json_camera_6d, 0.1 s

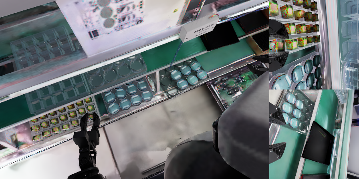R 527 -124 691, -57 -38 73, 71 -67 20, 44. L -225 127 788, -16 -69 71, 99 -16 6, 30. Camera 852, 0 -30 -95
{"right": {"position": [0.527, -0.124, 0.691], "rotation": [-0.413, -0.633, -0.655, 0.713, -0.672, 0.200], "gripper": 0.044}, "left": {"position": [-0.225, 0.127, 0.788], "rotation": [-0.070, -0.708, -0.703, 0.985, -0.161, 0.063], "gripper": 0.030}}

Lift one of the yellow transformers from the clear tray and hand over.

{"right": {"position": [0.526, -0.124, 0.689], "rotation": [-0.414, -0.633, -0.654, 0.712, -0.673, 0.200], "gripper": 0.043}, "left": {"position": [-0.222, 0.134, 0.791], "rotation": [-0.086, -0.726, -0.682, 0.985, -0.164, 0.050], "gripper": 0.018}}
